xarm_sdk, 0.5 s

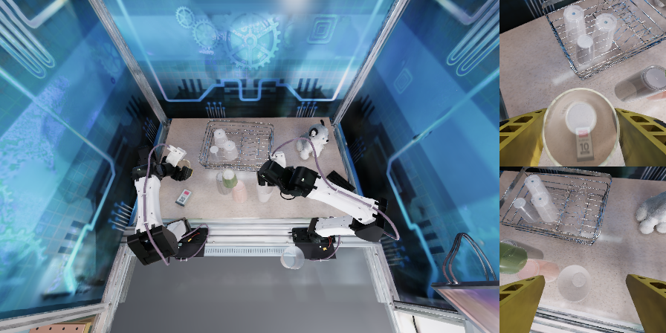R 208 -99 256, 66 14 -73, 18 -98 -2, 92. L 270 309 207, 59 -33 -74, -51 -86 -2, 72. Camera -170 -1 953, 51 0 -86, 0 -100 0
right.set_servo_cartesian([207.7, -98.6, 256.1, -178.1, -42.7, 8.9])
right.set_gripper_position(838)
left.set_servo_cartesian([270.1, 309.3, 206.7, -178.2, -42.2, -32.0])
left.set_gripper_position(654)

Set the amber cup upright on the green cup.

right.set_servo_cartesian([205.2, -129.4, 257.1, -178.1, -43.3, 11.4])
right.set_gripper_position(850)
left.set_servo_cartesian([199.6, 186.8, 296.2, -180.3, -42.1, -43.9])
left.set_gripper_position(280)
